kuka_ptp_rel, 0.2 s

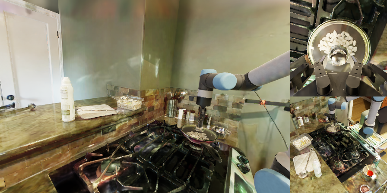R joints -228 -91 120 -118 -90 -63, 391 -231 157, 0 1 -100, 26 -97 -1, 56. Camera 258 483 414, 60 -78 -19, -78 -62 7

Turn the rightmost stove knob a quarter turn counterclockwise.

PTP_REL {A1 -2.45, A2 -3.34, A3 -0.46, A4 3.85, A5 -0.01, A6 -2.47}
GRIP(56.1)
